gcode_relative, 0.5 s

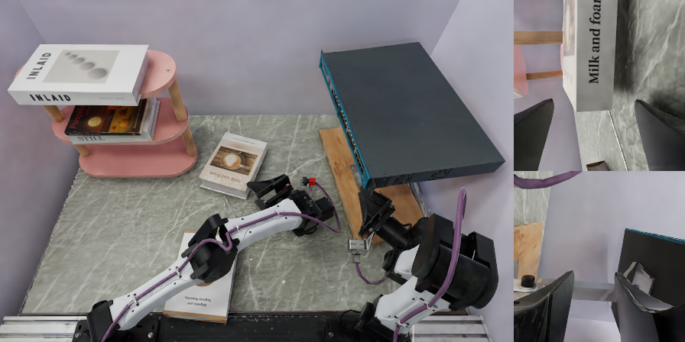R 321 -321 139, 73 69 -3, -14 19 97, 39. L 373 -38 57, 83 48 -29, -16 -28 -94, 81. Camera -89 -44 844, 57 1 -82, 0 -100 -1

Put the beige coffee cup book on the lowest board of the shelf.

T1 G91 G1 X0.0 Y0.0 Z0.0 A0.0 B0.0 C0.0 S40.2
T2 G91 G1 X-1.3 Y-1.7 Z1.0 A0.1 B-0.2 C-0.4 S81.2
